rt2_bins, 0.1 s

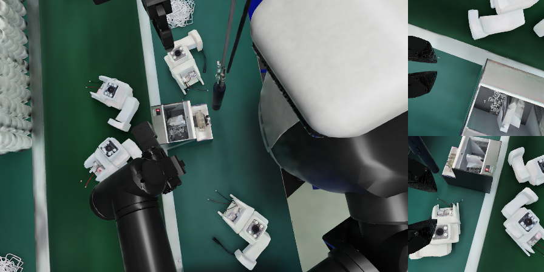R 295 -292 264, 0 24 -97, 26 -94 -23, 45. L 334 55 124, -1 -6 -100, -94 -34 3, 12. Camera 245 91 894, -3 -16 -99, -99 15 0

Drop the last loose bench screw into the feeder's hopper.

0 128 128 128 128 128 128 130 129 135 117 130 129 124 223
